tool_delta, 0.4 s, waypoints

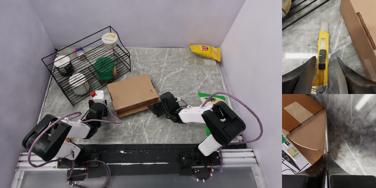R 78 928 468, -39 72 57, 25 68 -69, 2. L -209 929 470, -5 44 90, 100 3 5, 41. Camera 963, 2 86 51, 100 -2 0

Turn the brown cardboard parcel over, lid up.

R505487463476514521498 L540518433501500461512
